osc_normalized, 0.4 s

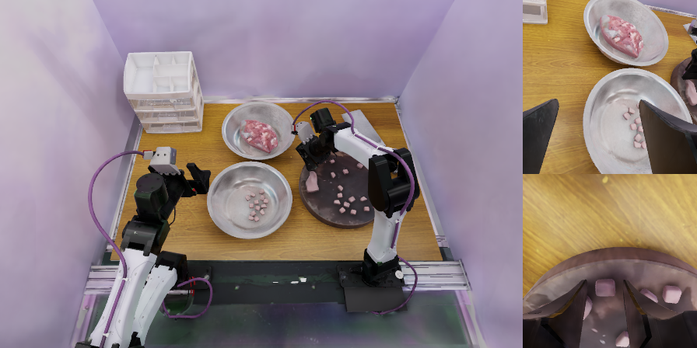R 397 -148 55, 27 29 -92, 72 -70 -1, 37. L 251 236 247, 94 -25 -25, -17 -94 30, 86. Camera -169 45 965, 50 -1 -87, -1 -100 0

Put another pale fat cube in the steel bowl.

[0.005, -0.003, -0.001, -0.002, -0.007, 0.002, 0.25, 0.000, 0.000, 0.000, 0.000, 0.000, 0.000, -1.00]
